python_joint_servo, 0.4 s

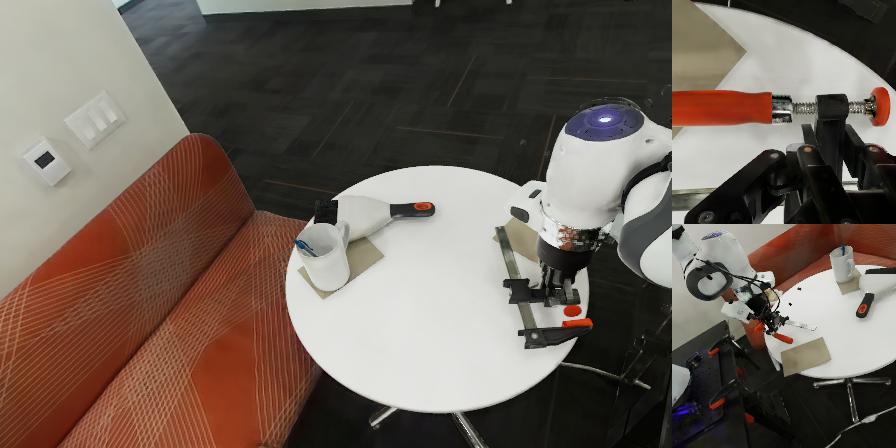R joints 13 28 2 -154 9 182 -22, 363 91 57, -1 0 -100, -45 89 1, 24. Camera 362 531 699, 49 -49 -72, -82 -53 -20
arm.servo_j([0.234, 0.485, 0.038, -2.687, 0.158, 3.175, -0.376])
arm.gripper.move(0.024)

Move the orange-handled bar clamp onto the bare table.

arm.servo_j([0.231, 0.493, 0.039, -2.678, 0.158, 3.182, -0.377])
arm.gripper.move(0.000)
